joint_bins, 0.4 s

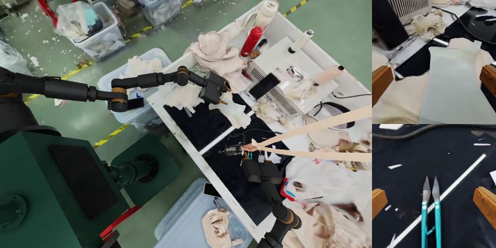R joints 151 -56 37 60 -96 55 -36, 644 -358 494, 49 51 -71, 72 -69 0, 72. L joints -137 -113 115 -47 -35 39 35, 735 -37 536, 52 -74 -43, -82 -57 0, 71. Camera 368 -141 1228, 14 17 -98, 79 -62 0

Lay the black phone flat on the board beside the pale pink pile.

128 128 128 128 128 128 128 254 142 129 127 98 129 145 129 255
